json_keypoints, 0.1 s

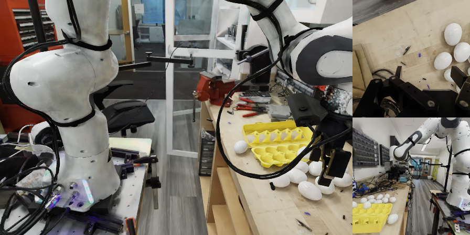R 575 -81 145, 0 -1 -100, 34 94 -1, 88. Camera 217 -472 489, 3 89 -45, 100 -2 2
{"arm": {"points": [575.4, -80.6, 265.3, 556.5, -131.8, 145.6, 593.5, -30.6, 144.9]}}

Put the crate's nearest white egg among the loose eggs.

{"arm": {"points": [576.7, -80.6, 265.0, 557.9, -131.9, 145.3, 594.7, -30.6, 144.7]}}
